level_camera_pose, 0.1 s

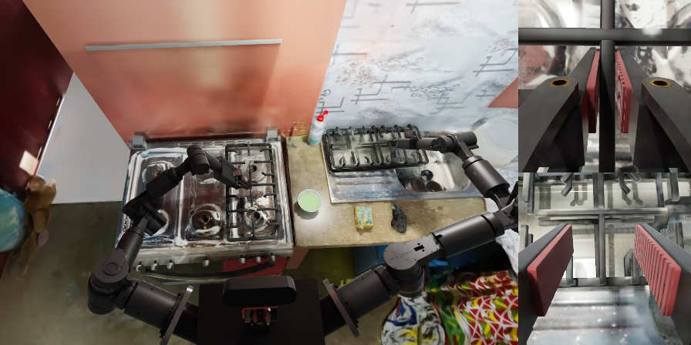R 626 1127 759, -1 82 57, 100 0 3, 45. L -59 1225 587, 50 87 3, 7 -1 -100, 10. Camera 1366, 0 88 47, 100 0 0
R656782440499582557600500503045 L485806397550587503507499400010

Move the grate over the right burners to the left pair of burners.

R657782440499582557600500503046 L486805397552586504507501400000
